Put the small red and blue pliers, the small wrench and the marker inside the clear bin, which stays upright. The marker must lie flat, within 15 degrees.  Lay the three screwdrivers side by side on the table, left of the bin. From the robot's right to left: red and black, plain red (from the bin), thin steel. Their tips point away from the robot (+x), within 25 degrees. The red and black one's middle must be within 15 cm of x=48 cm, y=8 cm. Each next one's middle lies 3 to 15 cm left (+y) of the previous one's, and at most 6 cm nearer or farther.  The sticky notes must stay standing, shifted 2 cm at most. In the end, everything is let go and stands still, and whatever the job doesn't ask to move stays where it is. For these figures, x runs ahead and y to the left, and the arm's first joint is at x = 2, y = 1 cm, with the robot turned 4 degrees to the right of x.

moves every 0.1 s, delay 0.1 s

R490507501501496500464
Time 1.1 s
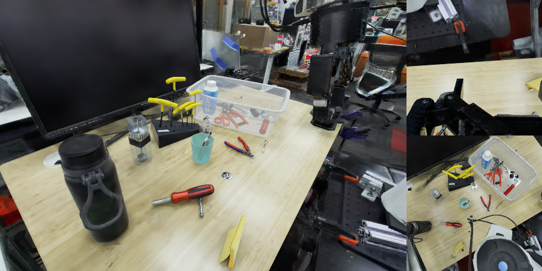C533 R560541330518596478429498430088e658443313

R481513502501492501464
R462526503502485502467
R447536505503479502477
R433544506503474502488
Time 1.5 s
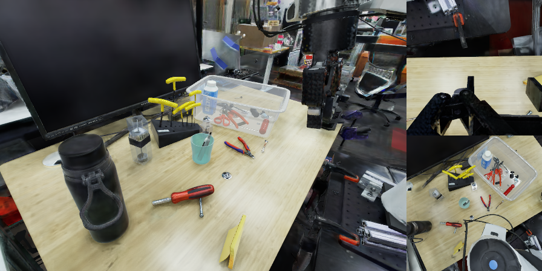C533 R553546331517597482436497423054e651442316

R424550506502471501500
R419553506502470501500
R416554506501470502500
R414555505501470502500
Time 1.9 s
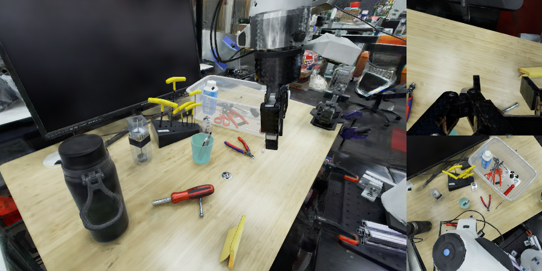C533 R534560333518598492461499408052e629442325

R414554505500469503500
R414554505500469503500
R414553505500469504500
R418550505500471504500
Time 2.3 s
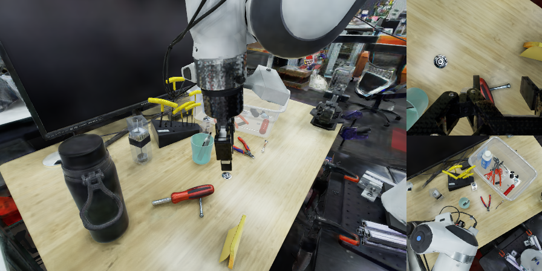C533 R512576335516599498490500400052e605449334

R422547504500473504500
R433540504500478504500
R442533505500481503500
R459520505500487502500
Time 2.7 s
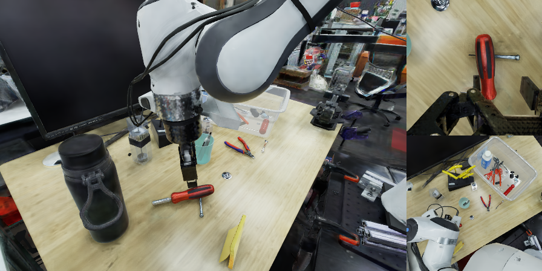C533 R493590336513599501515499401052e588461340

R472510505501492502500
R483502504501496502500
R489498504502497501500
R491496504502497501500
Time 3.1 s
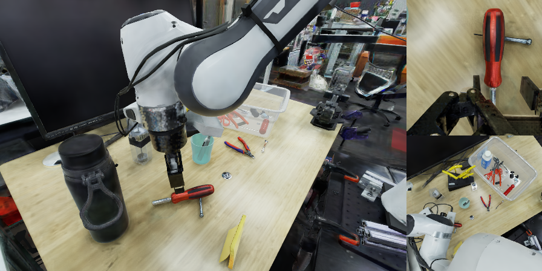C533 R489592336512599500518498402052e584465342

R493497503502497501500
R495498503
R498500502
R499501502
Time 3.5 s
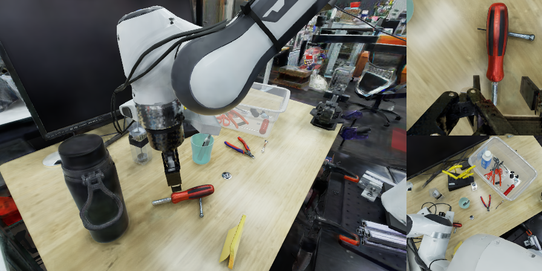C533 R487591337511599502521500402052e583465341

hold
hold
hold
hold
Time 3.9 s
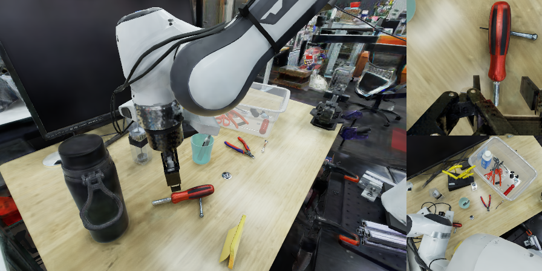C533 R487592337511599502521500402052e583465341

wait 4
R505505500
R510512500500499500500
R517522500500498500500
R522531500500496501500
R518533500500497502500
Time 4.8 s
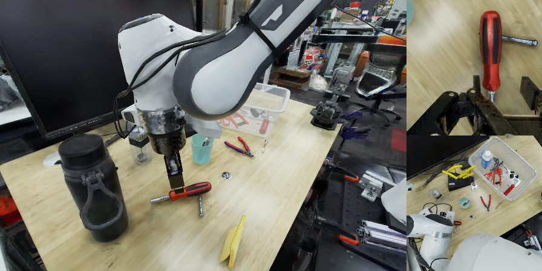C533 R491596337513599503523500403052e582466341

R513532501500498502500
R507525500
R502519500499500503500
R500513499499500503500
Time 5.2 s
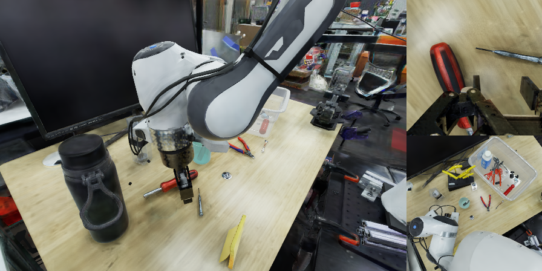C533 R494605337514599503524499403052e581468342

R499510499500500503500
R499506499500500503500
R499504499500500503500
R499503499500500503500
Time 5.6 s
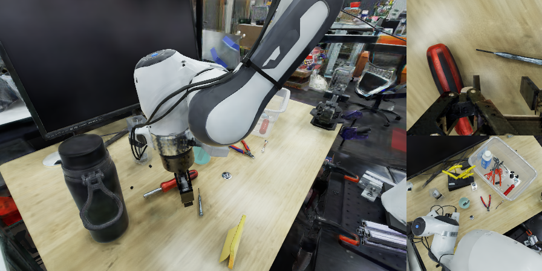C533 R494606337514599503525499403052e580469342

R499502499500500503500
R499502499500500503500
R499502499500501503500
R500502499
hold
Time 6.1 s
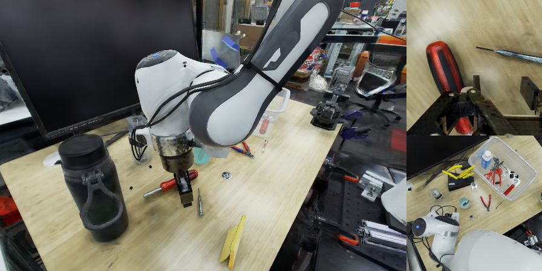C533 R494606337512599503525500403052e580469342

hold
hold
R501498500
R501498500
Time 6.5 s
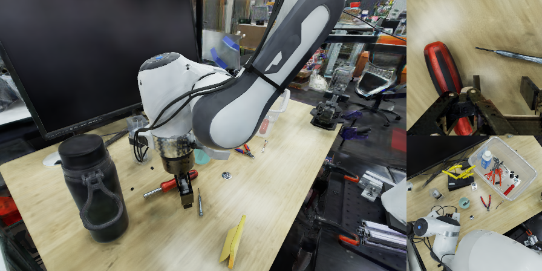C533 R494607337512599503525500403052e580469342

R501498500
R501485501
R501473501
R495456509499493502500
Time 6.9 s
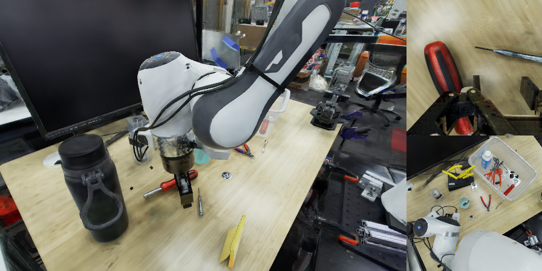C533 R493605337510599503524501403052e581467342

R491443516498487503500
R484462528496476505500
R478486537493469507500
R484516529493475504500
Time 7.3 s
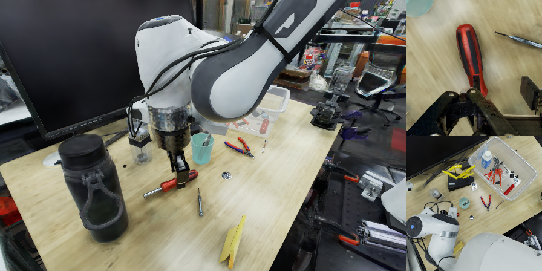C533 R488592344503600505541504409052e585464343

R488536517494484502500
R491541503495492501500
R491539495496495500500
R490529496497496500500
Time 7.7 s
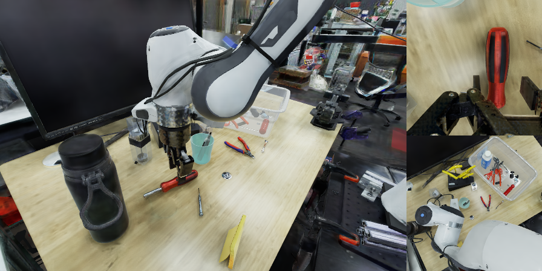C533 R487601349501600502551501414052e584466347

R489521498498497500500
R489514500498497501500
R489511501498497501500
R490509501
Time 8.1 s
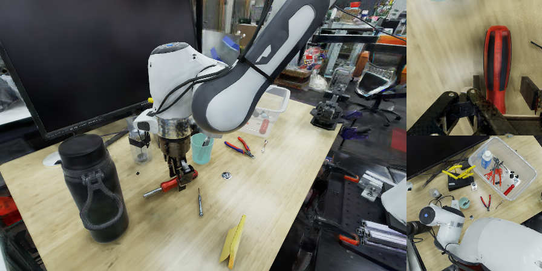C533 R487605348500600501552501414052e581469348

R491507502
R491506502
R491506502
R491506502
R491506502
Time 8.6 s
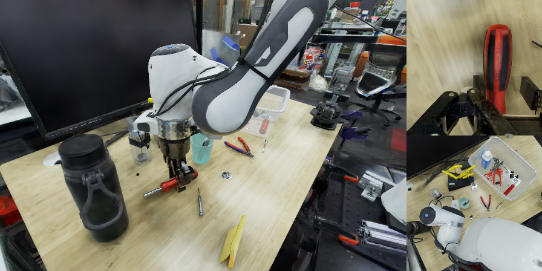C533 R486606348500600501552501415052e581470349

R492506502
R495504502
R497502501
hold
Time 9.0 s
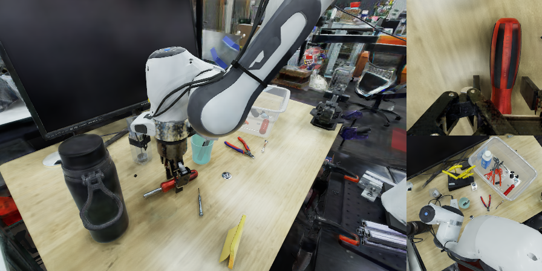C533 R484608349500600500554500416052e580472349

hold
R502498499
R503498499
R503498499
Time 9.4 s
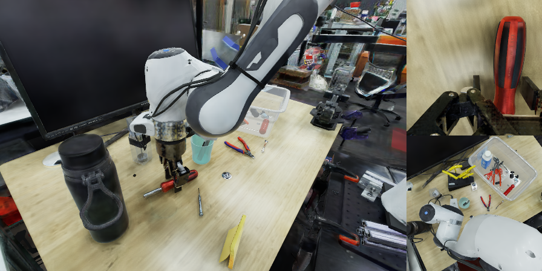C533 R484607349499600500554500416052e579472350

R503498499
R503498499
R503499499
R503499499
R503499499
R503499499501501499460
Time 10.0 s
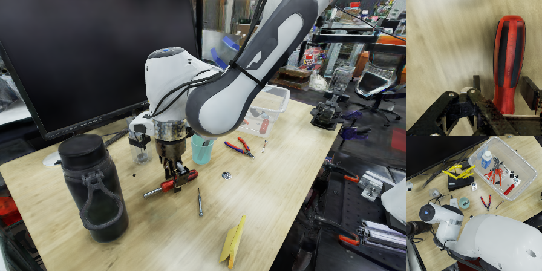C533 R484607349500600500554500416052e579472350

R503499500501501499460
R502498500501501500460
R501498500501501500461
R501498500501501500471
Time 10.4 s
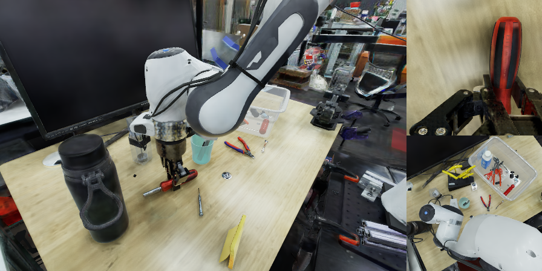C533 R484608349500600500554499416027e579472350

R501498500501501500473
R501492500501501500473
R501485500501501500473
R512479499500511500490
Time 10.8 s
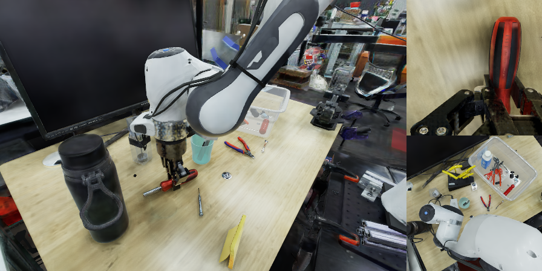C533 R485607349500600500553500415027e580471349

R523475497500521500490
R542474494500537500490
R557473493500548500490
R566474493500556501490
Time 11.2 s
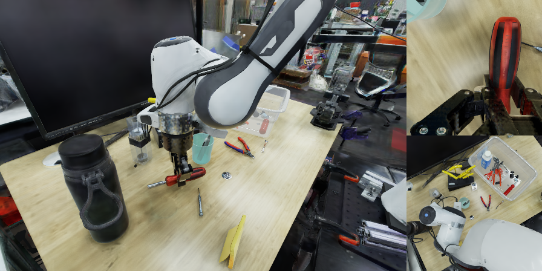C533 R493601347502600500526499403027e586464346

R570475492501560502490
R566488493501557503490
R561500493502554503490
R542516495501538504490
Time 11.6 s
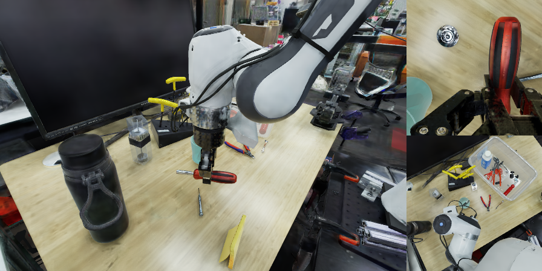C533 R513597345503600500468501405027e596454340

R525526496500524504490
R509525497499513504490
R498520499499507503490
R492515499500504503490
